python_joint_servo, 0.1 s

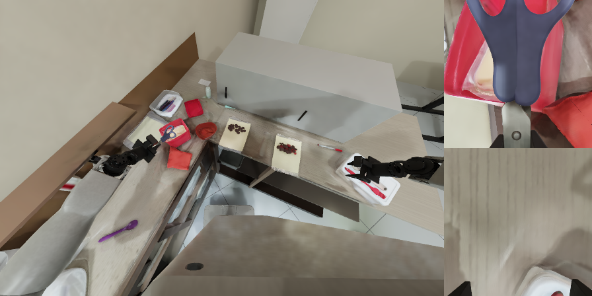R joints 4 -110 49 107 -39 2 23, 336 -572 127, 25 22 -94, 91 -38 15, 57. L joints -39 53 18 -120 12 24 24, 452 404 171, 73 -26 -63, -61 -67 -42, 15. Torso joints -135. Base. Camera 161 63 741, 43 1 -90, 1 -100 -1
right.servo_j([0.066, -1.928, 0.858, 1.865, -0.679, 0.038, 0.397])
right.gripper.move(0.057)
left.servo_j([-0.675, 0.931, 0.314, -2.100, 0.207, 0.411, 0.415])
left.gripper.move(0.015)
torso.move(-0.135)
base.move(0.000, 0.000, 0.000)

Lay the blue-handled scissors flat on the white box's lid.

right.servo_j([0.074, -1.920, 0.832, 1.886, -0.589, 0.046, 0.389])
right.gripper.move(0.058)
left.servo_j([-0.624, 0.959, 0.243, -2.107, 0.164, 0.441, 0.374])
left.gripper.move(0.000)
